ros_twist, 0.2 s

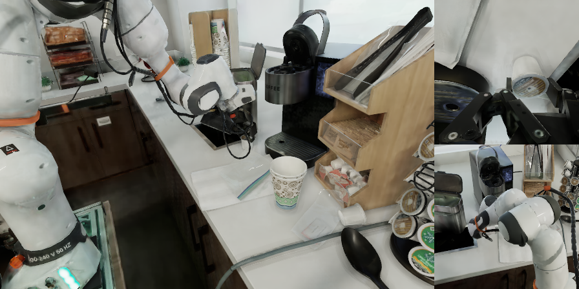R 625 158 46, 41 10 -91, -25 97 0, 49. Camera 192 -551 488, 35 80 -49, 89 -45 -10

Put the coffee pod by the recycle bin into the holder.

twist: {linear: {x: -0.006, y: -0.001, z: 0.011}, angular: {x: 0.00, y: 0.00, z: 0.00}}
gripper: {position: 0.009}
